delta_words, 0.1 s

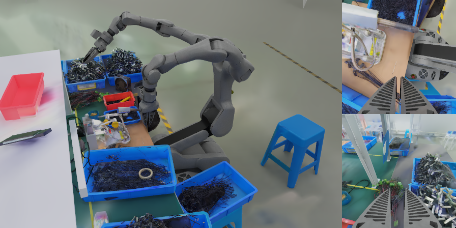R -573 850 1881, -67 64 -38, -50 0 87, 34. L -133 990 1348, -10 99 10, 85 4 53, 10. Camera 1111, 0 56 83, 100 0 0

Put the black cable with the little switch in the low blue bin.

R right 0 tipaway 0 close 1 L right 1 up 6 near 5 ccw 7 open 1
